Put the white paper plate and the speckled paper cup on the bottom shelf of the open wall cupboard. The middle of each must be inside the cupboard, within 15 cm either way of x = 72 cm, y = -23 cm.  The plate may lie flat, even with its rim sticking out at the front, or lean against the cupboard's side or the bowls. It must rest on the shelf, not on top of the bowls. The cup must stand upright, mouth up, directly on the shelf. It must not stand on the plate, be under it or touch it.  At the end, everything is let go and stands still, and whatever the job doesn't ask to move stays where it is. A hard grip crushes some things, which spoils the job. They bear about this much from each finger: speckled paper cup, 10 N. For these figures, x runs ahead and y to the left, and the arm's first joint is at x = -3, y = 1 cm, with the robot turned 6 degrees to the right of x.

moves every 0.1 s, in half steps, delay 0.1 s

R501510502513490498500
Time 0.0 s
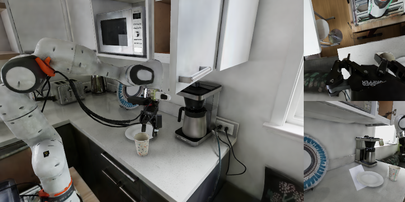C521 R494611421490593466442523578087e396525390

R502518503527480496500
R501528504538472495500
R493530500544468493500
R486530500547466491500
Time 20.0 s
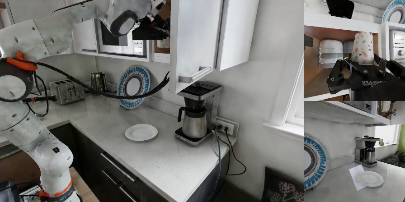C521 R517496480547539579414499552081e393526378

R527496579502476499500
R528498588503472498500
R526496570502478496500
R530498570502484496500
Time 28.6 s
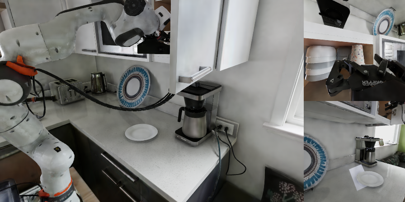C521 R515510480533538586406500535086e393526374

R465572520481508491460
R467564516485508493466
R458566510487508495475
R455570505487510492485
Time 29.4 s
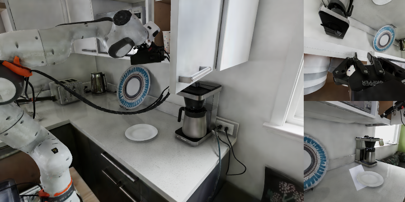C521 R506529486539552576408515537040e386527374

R452578505486512490500
R458562503490512493500
R458564503489512491500
R457568501487512492500
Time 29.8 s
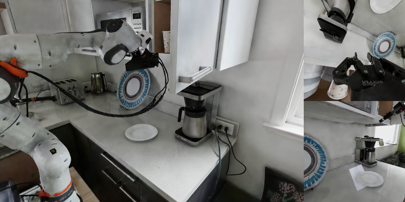C521 R501540489543557570410522538040e381527374

R454576504486512490500
R460560502489512491500
R460562502489512491500
R460564502487512489500
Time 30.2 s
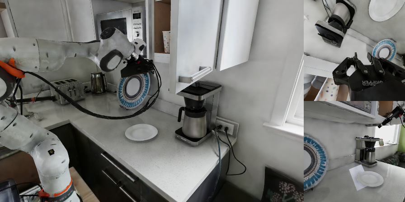C521 R495551491547562562412529538040e376528375

R456572504485512489500
R464556501490512490500
R462558502490512490500
R461560501489512488500
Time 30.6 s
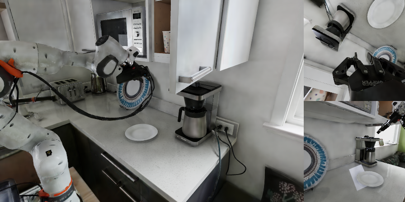C521 R490562494552566554415536537040e372529378

R458570503486512488500
R464554501490510490500
R464556501490512490500
R465558503489512488500
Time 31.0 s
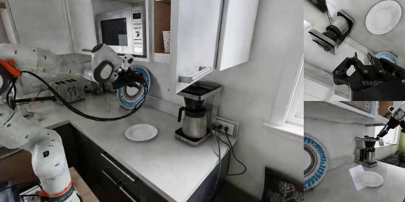C521 R484573496556569546417543536040e367530382

R460566506487512485500
R466552504491510487500
R466552504491510487500
R466554504489512488500
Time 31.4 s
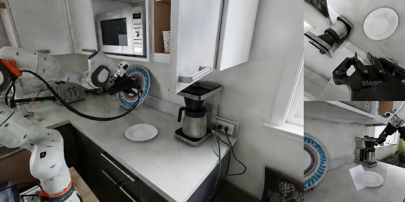C521 R479584498560571538420550534040e363531386

R461562508487512485500
R469548505491510487500
R468552503491510487500
R466552504488510487500
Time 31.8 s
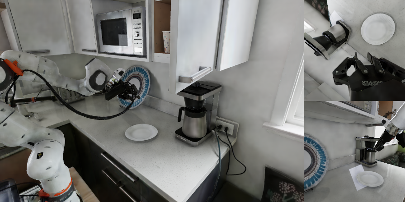C521 R473594500564571529423556531040e359532392

R461562508487512485500
R469548505489510488500
R469550505488512487500
R470552502485512486500
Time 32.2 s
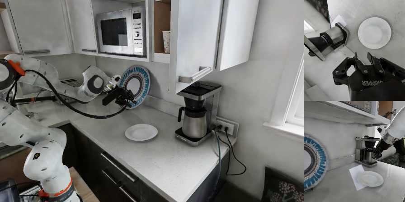C521 R468605503567571522426562528040e355535397

R464562508482514486500
R470546507488512487500
R471544511488512487500
R469544515487512485500
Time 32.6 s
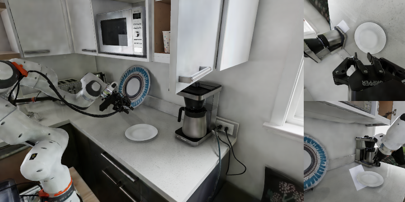C521 R462616503571569513430567523040e352537403

R465554520484512484500
R471538521488510487500
R472540523488510487500
R470544524487512485500
